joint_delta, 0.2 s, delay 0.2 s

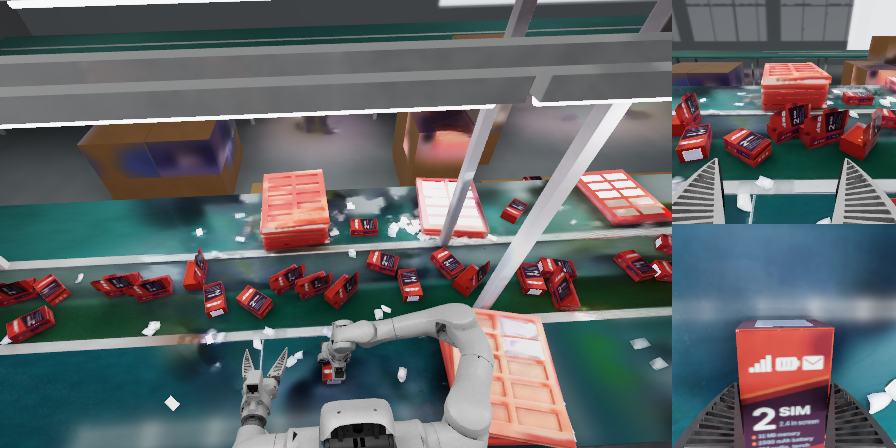R joints 23 -32 -104 -120 -32 -5 72, 369 38 40, 16 11 -98, 0 99 11, 91. L joints 127 -3 -9 -164 -6 18 -6, 343 256 231, 93 -1 -36, -1 -100 0, 119. Camera -107 34 1324, 68 -3 -73, -6 -100 -2

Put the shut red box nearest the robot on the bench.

R500500499500501499499520
